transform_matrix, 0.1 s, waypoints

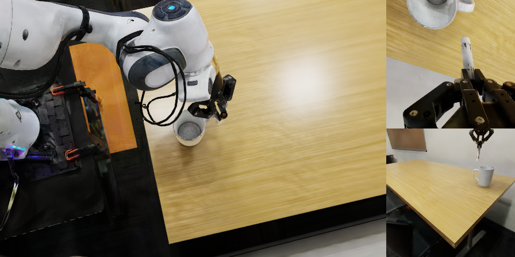R 577 -177 246, 20 -40 -90, 91 41 2, 16. Camera 442 -394 1193, 6 21 -98, 96 -28 0
matrix: -0.361 0.911 0.197 0.577 0.821 0.411 -0.395 -0.177 -0.442 0.019 -0.897 0.246; gripper: 0.016

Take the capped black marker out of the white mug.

matrix: -0.381 0.903 0.200 0.628 0.797 0.430 -0.423 -0.204 -0.468 -0.002 -0.884 0.210; gripper: 0.000
